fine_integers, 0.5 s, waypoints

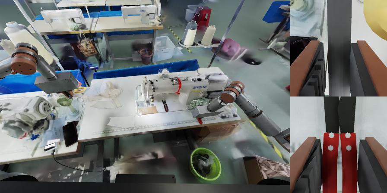R 538 -343 43, 21 4 -98, 15 -99 -1, 19. L 568 425 221, 14 3 -99, 27 -96 1, 13. Base. Head 0 50. Camera 156 4 716, 63 1 -78, 1 -100 0
53765,-34348,4331,-30932,-2322,-3264,1907,56797,42490,22144,-30914,-4193,-2288,1267,0,0,0,-3,8730

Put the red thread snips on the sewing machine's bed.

60716,-23634,4218,-30842,-2620,-3856,0,61950,32325,16077,-31400,390,-2574,0,-1,0,0,0,8717
